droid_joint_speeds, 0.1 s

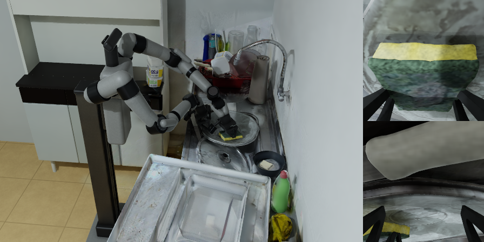R joints -28 -3 -62 -85 -90 -20 -77, 434 198 16, 44 8 -89, -2 100 8, 89. L joints -58 24 -72 -67 -51 -13 -50, 560 118 14, 35 5 -94, -44 89 -12, 64. Camera 496 -1528 1208, -10 82 -56, 99 12 0

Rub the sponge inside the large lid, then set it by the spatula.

[0.00, 0.00, 0.00, 0.00, 0.00, 0.00, 0.00, 0.01, -0.07, 0.02, 0.00, -0.02, 0.05, -0.03, -0.04, 0.74]
